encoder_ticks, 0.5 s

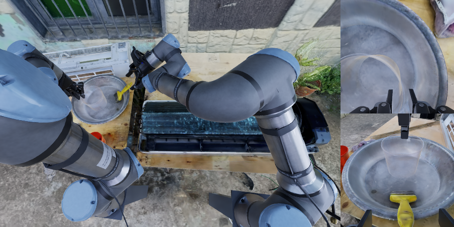R joints -47 -142 -73 -33 143 -63, 535 305 94, -38 74 -56, 89 45 0, 88. L joints -44 -98 -118 -56 86 -151, 432 537 96, 3 -7 -100, -30 95 -8, 24. Camera 77 3 761, 41 9 -91, 11 -99 -5
1514,431,1212,1678,3672,1328,88,1550,938,706,1408,3025,325,24

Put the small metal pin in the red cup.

1506,456,1213,1644,3676,1316,88,1553,962,730,1361,3026,328,24
